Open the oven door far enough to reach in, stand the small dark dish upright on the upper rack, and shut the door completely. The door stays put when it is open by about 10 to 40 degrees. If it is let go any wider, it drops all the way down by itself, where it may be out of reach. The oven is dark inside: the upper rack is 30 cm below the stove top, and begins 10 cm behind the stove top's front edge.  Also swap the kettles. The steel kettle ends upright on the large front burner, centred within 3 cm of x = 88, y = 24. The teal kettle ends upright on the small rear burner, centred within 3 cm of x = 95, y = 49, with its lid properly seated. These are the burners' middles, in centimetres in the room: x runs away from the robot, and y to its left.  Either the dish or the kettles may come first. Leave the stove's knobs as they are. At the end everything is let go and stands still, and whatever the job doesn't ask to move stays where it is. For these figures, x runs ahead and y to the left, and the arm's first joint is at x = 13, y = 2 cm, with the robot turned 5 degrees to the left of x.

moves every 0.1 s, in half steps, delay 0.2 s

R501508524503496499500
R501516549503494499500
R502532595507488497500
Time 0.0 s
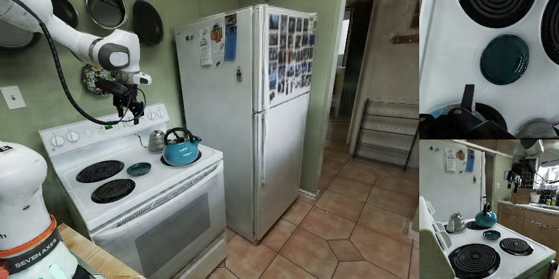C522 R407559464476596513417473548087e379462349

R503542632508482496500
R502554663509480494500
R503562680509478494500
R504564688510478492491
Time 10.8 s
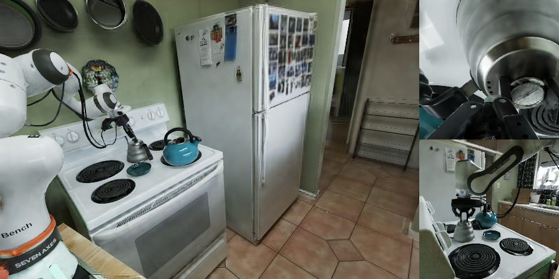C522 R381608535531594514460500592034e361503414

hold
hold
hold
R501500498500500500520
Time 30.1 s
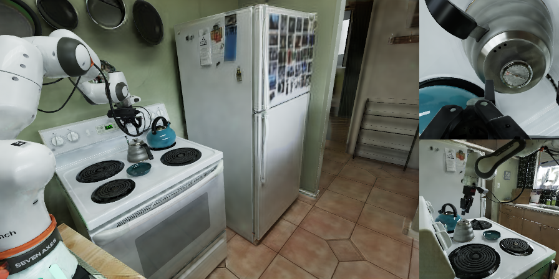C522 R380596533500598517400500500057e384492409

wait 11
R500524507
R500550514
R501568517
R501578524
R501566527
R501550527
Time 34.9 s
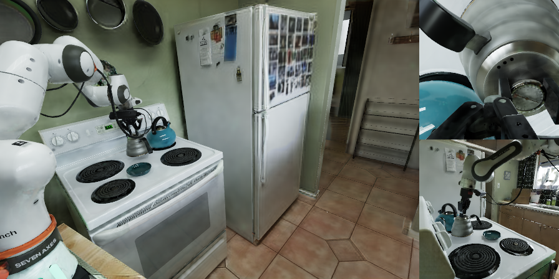C522 R380598537500598518400500500033e383496412

R501498491
R500508493
R501510496
R500506500
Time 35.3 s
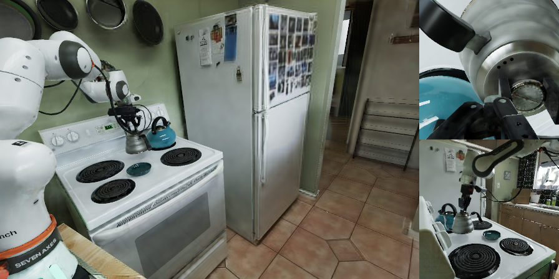C522 R380595536500598518400500500033e383494410

R499502504
R497498508
R497498508
R497498508
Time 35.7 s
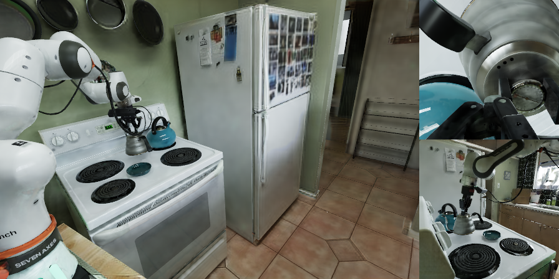C522 R380596535500599517400500500033e383494410

R498498506
R499500504
hold
hold
hold
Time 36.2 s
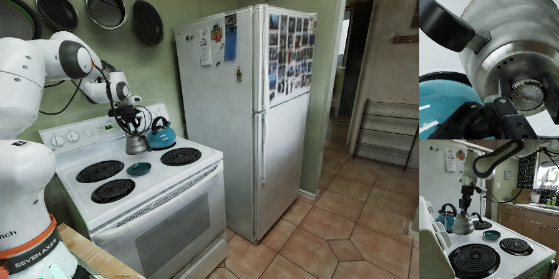C522 R380595535500598518400500500033e384493410

hold
R523496494500504500490
R546492485500508500490
R585486473500516500490
R615480461498520499490
R637476454498524499490
R643476451498524499490
R643480456498524499490
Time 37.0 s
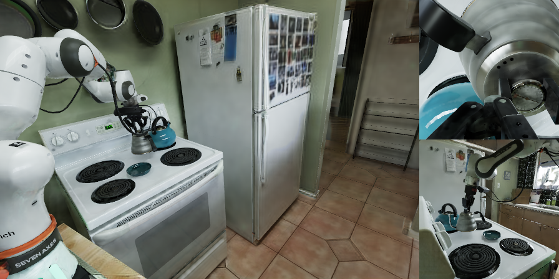C522 R392594533501598518400499507033e387492409

R641484462498524499490
R639492472498524499490
R638500481498524499490
R634508498498526499490
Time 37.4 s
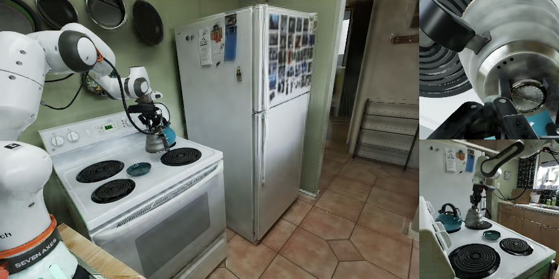C522 R415592528503598518402500521033e393489405

R630516515498526499490
R609528527497524501490
R590538534497522501490
R555550532497516501490
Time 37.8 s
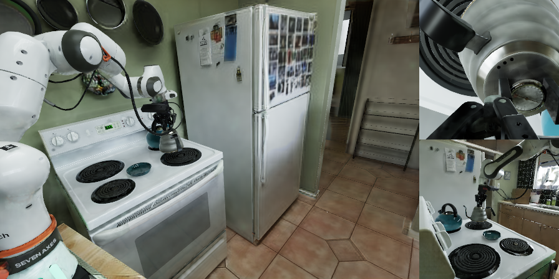C522 R436591526506598518406500534033e398491405

R532558528497510501490
R513556523496506499490
R508550520
R507540519
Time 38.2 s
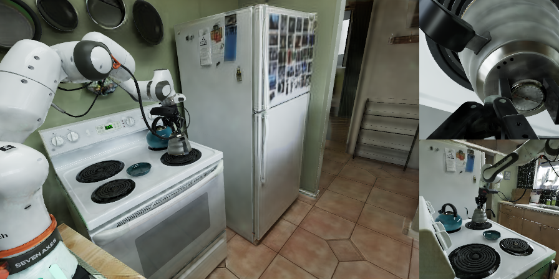C522 R445598527507598517409499541033e402497409

R507532519
R505522518
R505514518
R506508516
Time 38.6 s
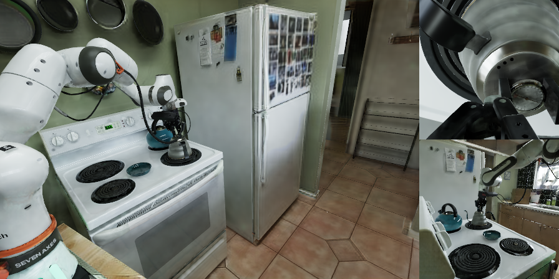C522 R445604528506599516409499542033e402500411

R504508515
R504510515
R504510515
R506508513
R504508508
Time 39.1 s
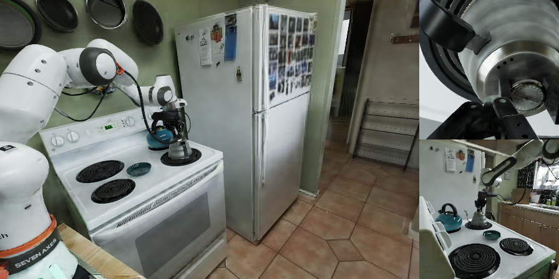C522 R445604529507599516409499542033e402501412

R503508502
R504506498
R502506494
R500506493
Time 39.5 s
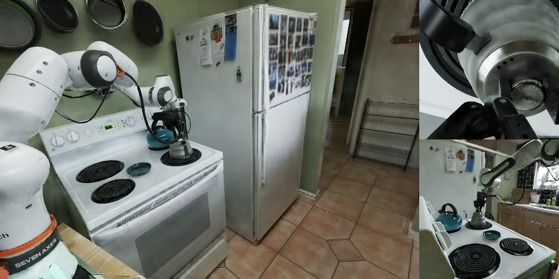C522 R445604531508598517409500542033e402502413

R498506492
R498506492
R498506492
R500506493
R500506493
R499504494
R499504494
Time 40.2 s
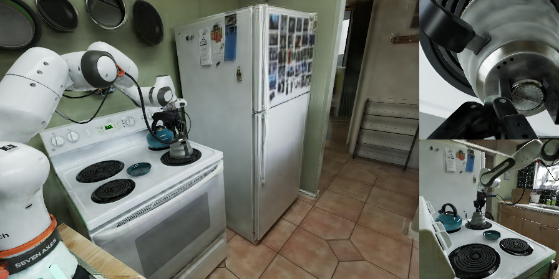C522 R445604531508598516410500543033e402503413

R501504496
R501504496499498502521
R501504496499498502521
R501504496499498502521
R501502498502498501514
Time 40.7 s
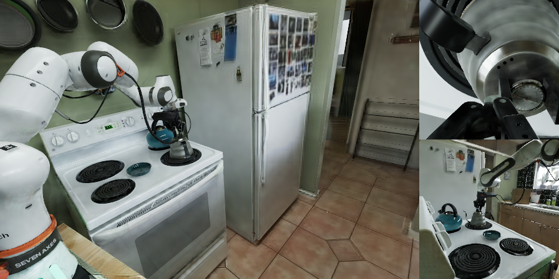C522 R445605530508598516410500543037e402503413

R501500503503498499505
R499498504
R499498504
R499498504
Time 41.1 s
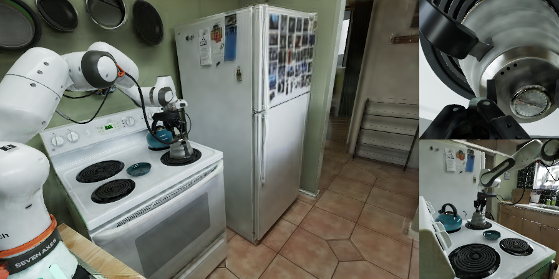C522 R446605529507599514410500543054e402503413

R498498506
R498498506
R498498503
hold
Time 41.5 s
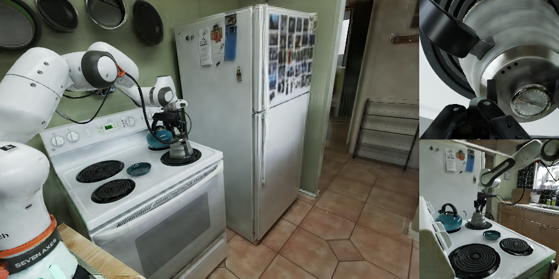C522 R446605530507599515409500542054e402503413

R495472497
R494446491
R491430474499500504500
R489418459498502506500
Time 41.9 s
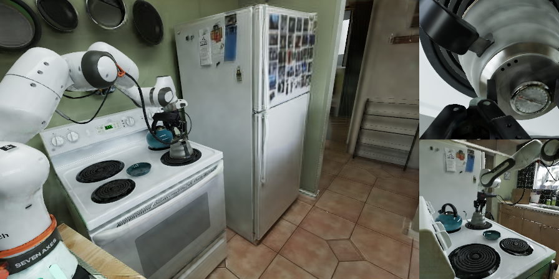C522 R446605530508598516409500542054e402502413

R483434421496504514500
R480454390494506520500
R476488352493510529500
R477514326494512534500
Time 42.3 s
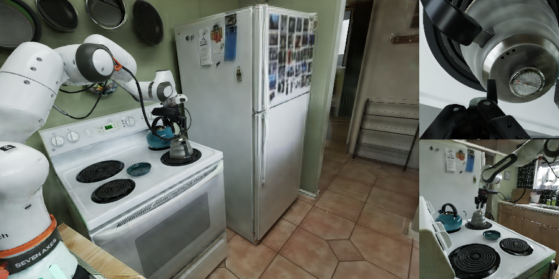C522 R446597527505598518410497543054e402497409

R477534311498512535495
R475546307501514534495
R474552309505516532494
R470556314507516529500
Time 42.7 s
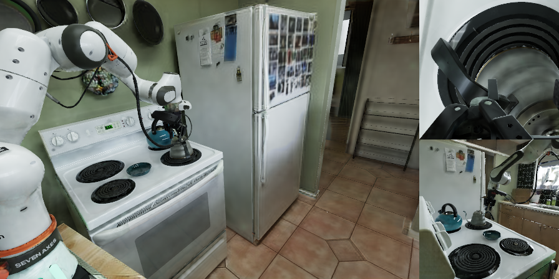C522 R445602506489598516414482549050e405487399

R473558321511516524500
R474562326512518522500
R477566333511518517500
R480570340508518513500
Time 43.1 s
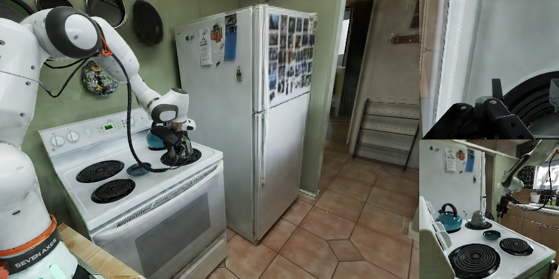C522 R443615480474594521423467555046e408481390

R482580351506516509500
R484586362506516506500
R482596390502514504500
R483606414501512503500
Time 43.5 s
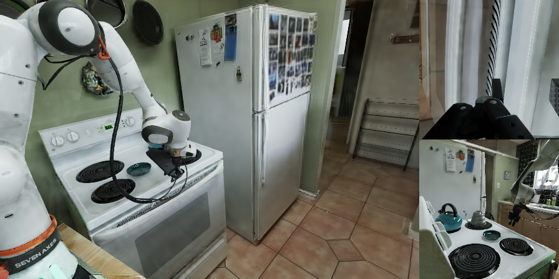C522 R441629455469591528432459560046e412480385

R480608455500508500500
R479606488
R480592516
R487578537
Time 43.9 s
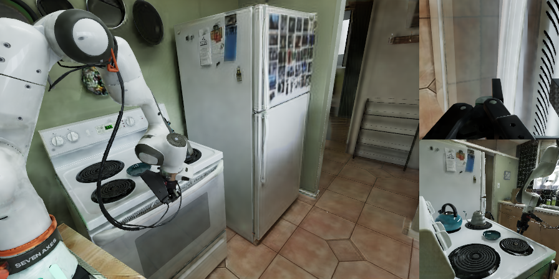C522 R438645440470591529436458564046e419484386

R496562545
R501552546504504501500
R508534539504504501500
R512518532504504501500
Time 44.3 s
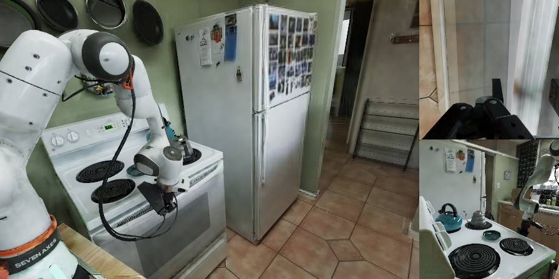C522 R433657440470591528435459565046e426493391

R514506529
R515500524
R515496524
R514496522
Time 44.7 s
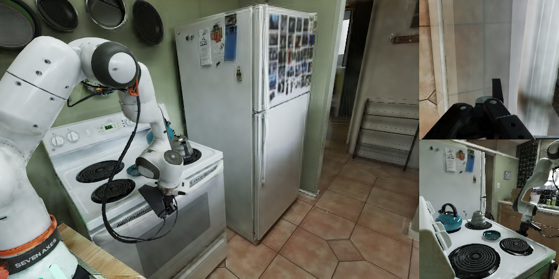C522 R432661442470591528436459565046e428497393

R511498519
R507500512
R501502506
hold
